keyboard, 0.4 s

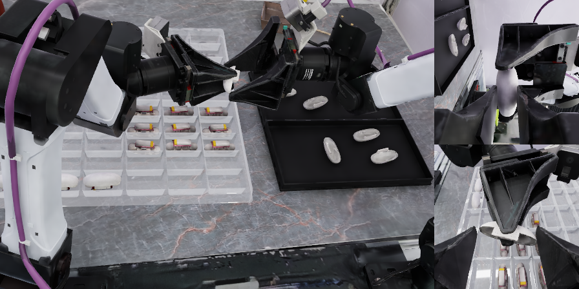R 113 535 584, -99 1 -11, -11 4 99, 70. L 101 541 588, 90 3 44, 2 -100 2, 22. Camera 713, 12 77 63, 99 -16 0

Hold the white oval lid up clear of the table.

R> d9 w1 L> a38 w8 q6 x22
